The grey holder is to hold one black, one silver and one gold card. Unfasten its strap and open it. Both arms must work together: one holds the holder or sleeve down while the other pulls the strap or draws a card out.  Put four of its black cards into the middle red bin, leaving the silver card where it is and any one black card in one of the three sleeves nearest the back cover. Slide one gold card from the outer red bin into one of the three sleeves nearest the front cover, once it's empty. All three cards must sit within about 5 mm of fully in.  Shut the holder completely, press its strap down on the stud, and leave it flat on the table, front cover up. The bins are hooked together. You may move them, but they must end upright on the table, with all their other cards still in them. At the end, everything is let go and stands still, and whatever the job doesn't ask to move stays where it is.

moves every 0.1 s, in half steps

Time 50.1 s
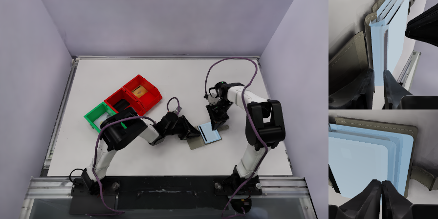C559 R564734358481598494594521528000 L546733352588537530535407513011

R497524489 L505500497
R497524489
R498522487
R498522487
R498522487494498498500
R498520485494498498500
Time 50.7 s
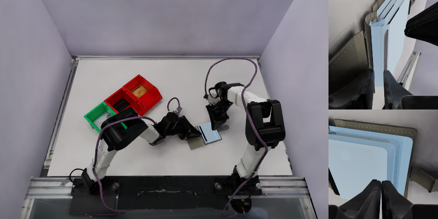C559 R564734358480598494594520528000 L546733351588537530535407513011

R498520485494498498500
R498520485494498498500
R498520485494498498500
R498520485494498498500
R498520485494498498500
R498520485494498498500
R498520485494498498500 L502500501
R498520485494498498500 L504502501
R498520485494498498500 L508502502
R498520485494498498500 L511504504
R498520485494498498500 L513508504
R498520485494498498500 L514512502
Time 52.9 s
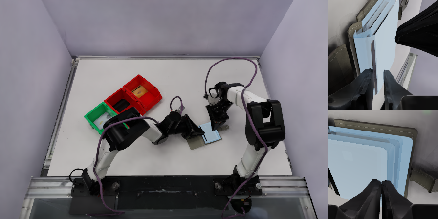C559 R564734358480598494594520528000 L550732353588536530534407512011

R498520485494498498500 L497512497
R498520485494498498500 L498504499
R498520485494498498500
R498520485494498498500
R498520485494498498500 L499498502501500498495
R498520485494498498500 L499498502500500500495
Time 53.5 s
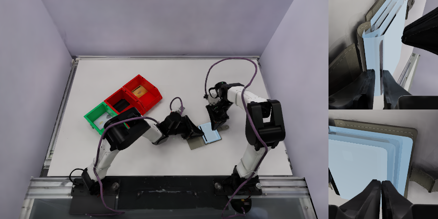C559 R564734358480598494594520528000 L550734352588537530535407513007

R498520485494498498500 L498498499500500500495
R498520485494498498500 L496504499499500502496
R498520485494498498500 L496504499
R498520485494498498500 L496504499
R498520485494498498500 L496504499499500502505
R498520485494498498500 L496504499
R498520485494498498500 L496504499
R498520485494498498500 L496504499
R498520485494498498500 L496504499
R498520485494498498500 L496504499
R498520485494498498500 L496504499
R498520485494498498500 L496504499
R498520485494498498500 L498504499
R498520485494498498500 L499504497
R498520485494498498500 L499502497
R498520485494498498500 L499504497
R498520485494498498500 L498504499
R498520485494498498500
R498520485494498498500 L498504499
R498520485494498498500 L498502499499500502514
R498520485494498498500 L498502499499500502509
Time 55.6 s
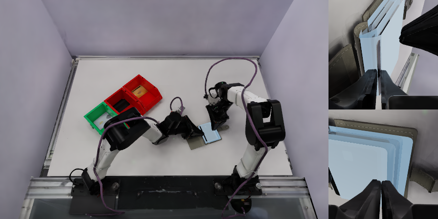C559 R564734358480598494594520528000 L550733352588537530534407512006

R498520485494498498500 L498502499500500500506
R498520485494498498500
R498520485494498498500 L500496500
R498520485494498498500 L500496500
R498520485494498498500 L500496500
R498520485494498498500
R498520485494498498500
R498520485494498498500 L496496499
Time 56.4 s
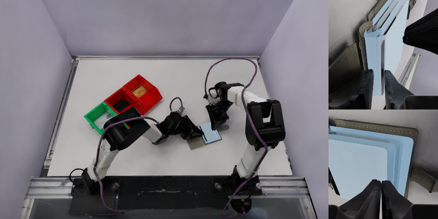C559 R563734358480598494594521528000 L549734352588538530535407513013

R498520485494498498500 L492496498
R498520485494498498500 L489496496
R500520485494498498500 L487496496
R500520485494498498500 L494498498
R500520485494498498500 L504500501
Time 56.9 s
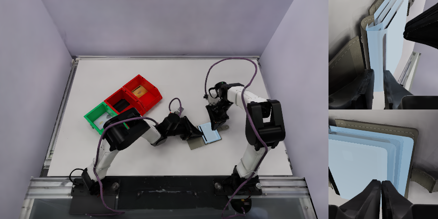C559 R563734358480598494594521528000 L548734351588536530534407512012

R498520485494498498500 L506500502
R500520485494498498500 L506500502497500501495
R500520485494498498500 L505500504497500501495
R500520485494498498500 L505498504497500501495
R498520485494498498500 L507496504
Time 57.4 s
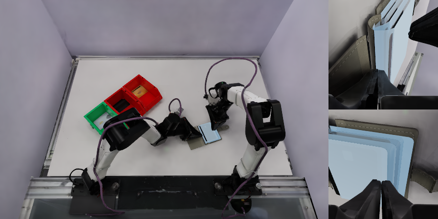C559 R563734358480598494594521528000 L548735351588538530536408513001

R498520485494498498500 L509492505
R500520485494498498500 L508490507
R500520485494498498500 L508490507
R500520485494498498500 L509490505
R500520485494498498500 L507490504
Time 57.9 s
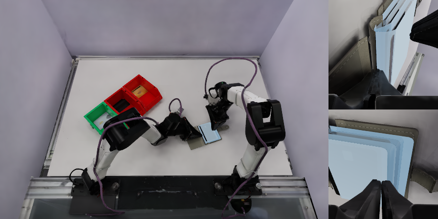C559 R563734358480598494594521528000 L548735351587539529537408513000

R500520485494498498500 L507490504
R500520485494498498500 L505490504
R500520485494498498500 L504492501
R500520485494498498500 L502494501
R500520485494498498500 L502494501
R500520485494498498500 L502496501
R500520485494498498500 L502496501
R500520485494498498500 L502496501
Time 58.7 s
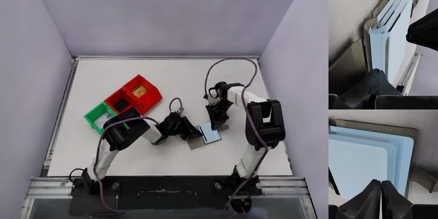C559 R563734358480598494594521528000 L548735352588538530536408513000

R500520485494498498500 L502496501
R500520485494498498500
R500520485494498498500
R500520485494498498500
R500520485494498498500 L500498500501500498512
R498520485494498498500 L500498500501500498512
